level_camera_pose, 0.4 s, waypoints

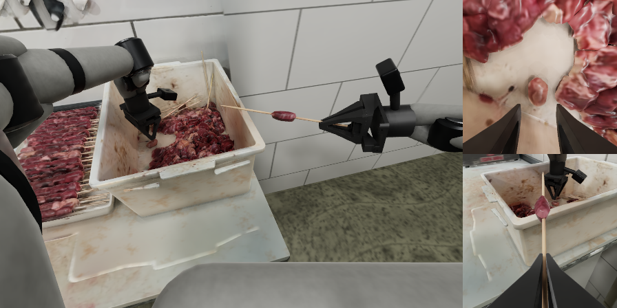R 181 279 350, -95 23 22, 23 0 97, 3. L -241 433 504, 1 100 0, 72 -1 -69, 32. Base. Camera 487, 0 72 70, 100 1 0
R545570338405523522523500597003 L440608376501600500572499431032 B500500500

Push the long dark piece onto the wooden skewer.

R545570337405523522523500597000 L439618375502600499572498431034
